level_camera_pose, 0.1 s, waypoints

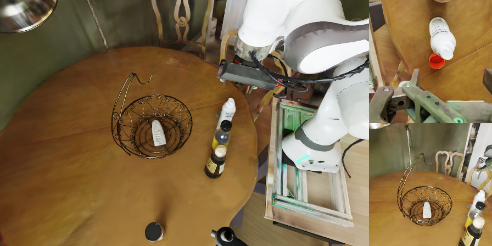R 178 459 440, 3 99 14, -95 -1 30, 85. Camera 732, 0 84 54, 100 0 0
R545615360503599514405499530085

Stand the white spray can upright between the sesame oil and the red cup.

R544615360504599513405500531084
